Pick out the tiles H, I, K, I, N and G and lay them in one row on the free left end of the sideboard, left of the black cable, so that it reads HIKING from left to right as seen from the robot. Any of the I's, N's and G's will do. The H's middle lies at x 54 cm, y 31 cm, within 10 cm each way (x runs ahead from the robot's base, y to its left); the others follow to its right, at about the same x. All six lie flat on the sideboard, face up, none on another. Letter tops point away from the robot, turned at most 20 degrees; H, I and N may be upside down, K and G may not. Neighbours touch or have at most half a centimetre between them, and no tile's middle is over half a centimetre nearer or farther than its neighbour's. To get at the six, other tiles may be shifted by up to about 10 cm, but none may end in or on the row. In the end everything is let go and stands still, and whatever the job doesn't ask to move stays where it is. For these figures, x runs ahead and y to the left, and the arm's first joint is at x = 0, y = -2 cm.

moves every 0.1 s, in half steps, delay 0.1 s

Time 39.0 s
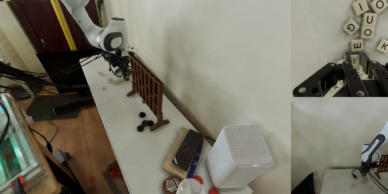C544 R466643440499600500442500582023e416493377

hold
hold
hold
hold
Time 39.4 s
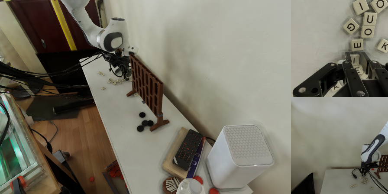C544 R467643440500600500442500582023e416494377

hold
hold
R498500499500500500476
R498500499500502500476
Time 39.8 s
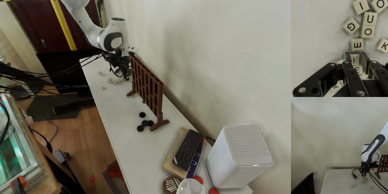C544 R467643440500600500442500581022e416494377

R498488499500502500479
R498476499500500500482
R490460502500500500482
R481444507500498500482
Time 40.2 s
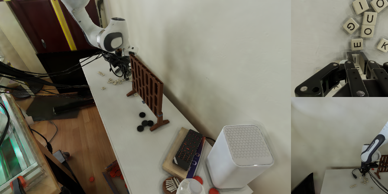C544 R467643440500600500442500582018e416493377

R442434522498496499490
R402432533497492501490
R361442545497490503490
R337452550495490502490
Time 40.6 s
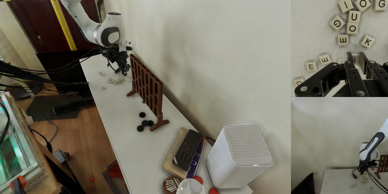C544 R461637446501600502439499579018e412490379

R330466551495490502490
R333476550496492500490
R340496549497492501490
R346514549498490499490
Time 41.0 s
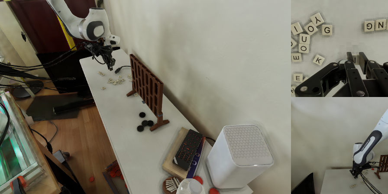C544 R437634458499600501433499574018e402486384

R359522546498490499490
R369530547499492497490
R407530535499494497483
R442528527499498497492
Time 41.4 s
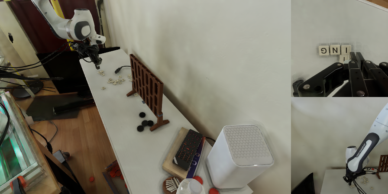C544 R414637465499600500429499570004e392487389

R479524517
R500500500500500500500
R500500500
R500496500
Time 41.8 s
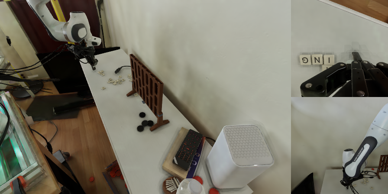C544 R409640468499600499427500569000e389490391

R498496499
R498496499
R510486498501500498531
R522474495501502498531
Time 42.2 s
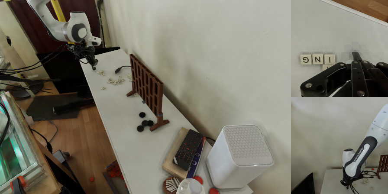C544 R409640468499600499427500569002e390490391

R553472489501504498529
R583470480501504498519
R585478477499504497509
R572484477
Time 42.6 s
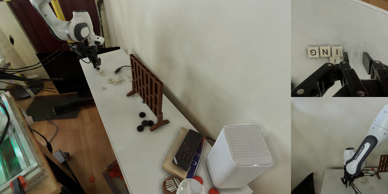C544 R417639467500600501429499571031e392490390

R540494483
R514502489
R499506493
R496510494
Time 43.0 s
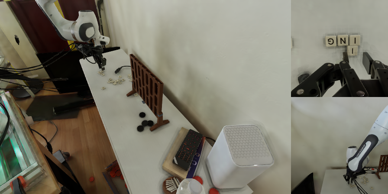C544 R423639466500600501430499571031e395490389

R498508495
R499506497
hold
hold
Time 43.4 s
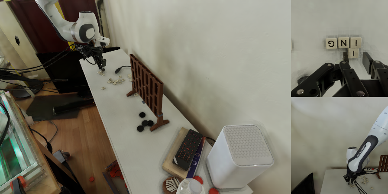C544 R423640465500600500430500571031e396490389

hold
hold
hold
hold
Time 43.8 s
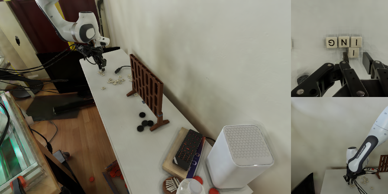C544 R423640465501600500429500570031e396491389

hold
hold
hold
hold
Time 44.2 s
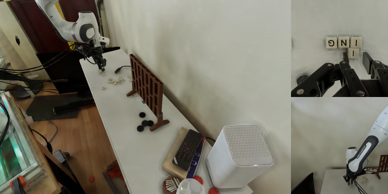C544 R423640465501600500429501570031e396491389

hold
hold
hold
hold
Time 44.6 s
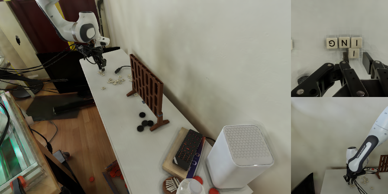C544 R423640465500600500429500571031e396491389

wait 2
R500506500
R502512501
R502514501
R501514503
R501512503
R502510501
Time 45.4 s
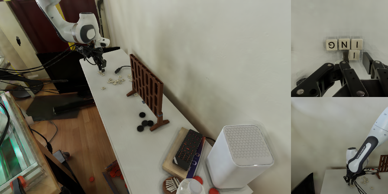C544 R422642465500600499429501571031e396492389

R502506501
R503504503
R503502503
R503502503
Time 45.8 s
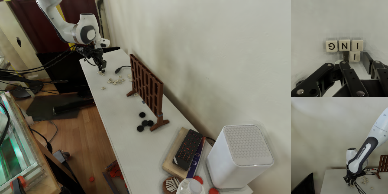C544 R422642465500600499429501571031e396492390

hold
hold
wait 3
R502500501502500501469
R502500501502500501469
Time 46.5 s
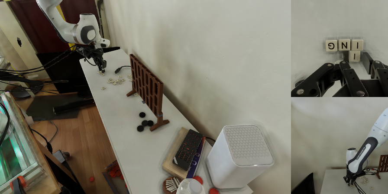C544 R422642465500600499429501571029e396493390

R502488501502500501472
R502476501502500501482
R488468503500500500482
R475462502500498500482
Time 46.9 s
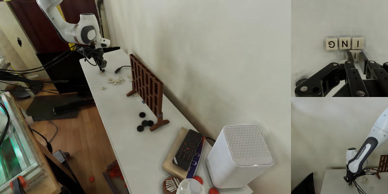C544 R423642465500600500429500571017e396493390

R445468506
R418476507
R416488502
R427498496497498501490
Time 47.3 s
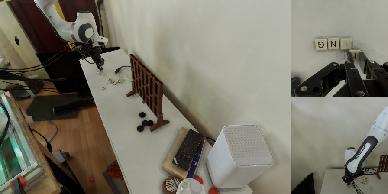C544 R417640468500600501429499570017e394492390

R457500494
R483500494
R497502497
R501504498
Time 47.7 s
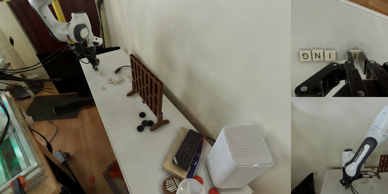C544 R410641469500600500428500569017e391491392

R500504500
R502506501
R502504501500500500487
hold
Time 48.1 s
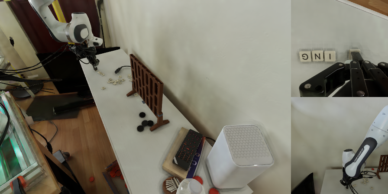C544 R410642469500600500428500569002e391492392

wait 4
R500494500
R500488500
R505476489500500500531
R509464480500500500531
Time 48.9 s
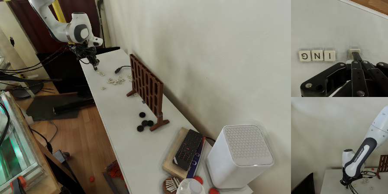C544 R411642470500600500428500569002e391491391

R526458437500502500529
R539454395498502499519
R553458348498500499510
R560460319
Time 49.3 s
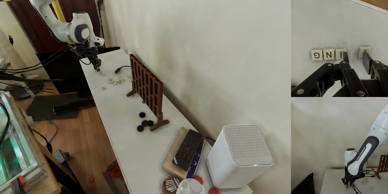C544 R415640464500600500430500571031e394488389

R560462303499498502500
R558462298
R550464310
R545466323499498502500
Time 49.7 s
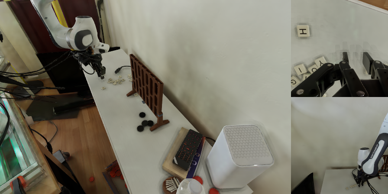C544 R429639435500600500431500572031e402480380

R526476369
R510488410
R496494454
R492498483
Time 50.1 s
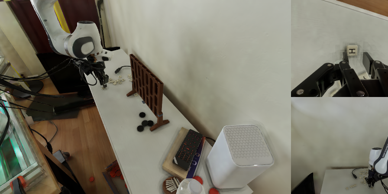C544 R434640419499600499432500573031e407476374

R494498495
R497500501
hold
R497502501
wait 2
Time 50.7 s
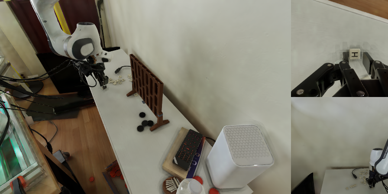C544 R434640419499600499432500573031e408476374

hold
hold
hold
hold
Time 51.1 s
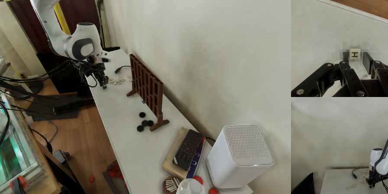C544 R434641419499600500431500572031e408476374

hold
hold
hold
hold
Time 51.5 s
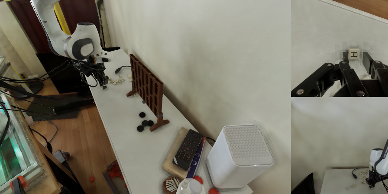C544 R434641419499600500430500571031e408477374

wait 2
R501502498
R502508501
R502510501
R502514501
R502514501
R502512501
R504510502
R504508502
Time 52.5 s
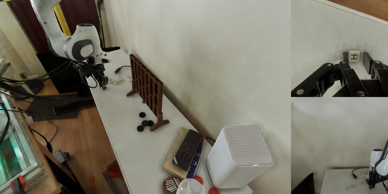C544 R433642419499600500430500571031e408477375

R505506502
R505506502
R505506504
R503504503
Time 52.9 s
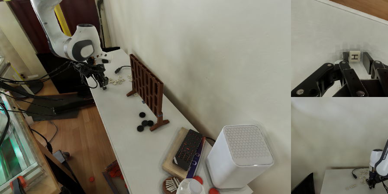C544 R434642419499600500430500571031e408478375

hold
hold
hold
hold
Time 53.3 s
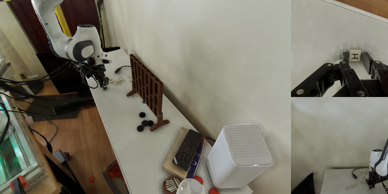C544 R434643419500600500430500571031e408478375

hold
R498498499500500500468
R498498499500500500468
R498486499500500500471
R499474497500500500481
